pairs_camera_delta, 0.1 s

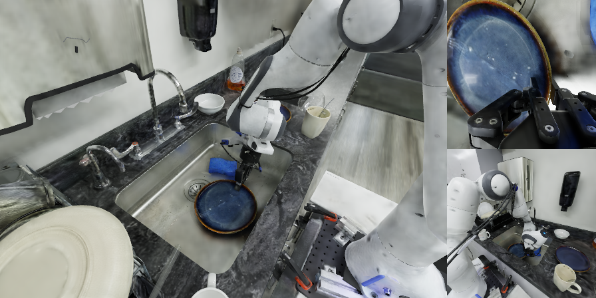R 60 144 836, -29 91 28, 45 -13 88, 20. Camera 533, 5 -76 -65

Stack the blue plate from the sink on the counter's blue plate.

position x=-2 y=-17 z=-30 rotation rx=+1.0 ry=+0.3 rz=-0.3 grip=-20
